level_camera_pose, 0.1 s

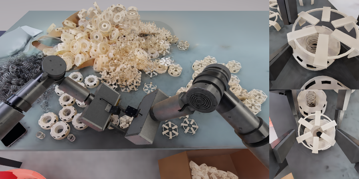R -13 476 195, -46 86 20, 41 1 91, 56. L -31 515 212, 75 62 -25, -32 0 -95, 63. Camera 533, 1 82 58, 100 -1 0
R497619299454586520541501591056 L492629303575562475468500405063

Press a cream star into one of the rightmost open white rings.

R496619299454587520541501591046 L492629303574562474468500405057
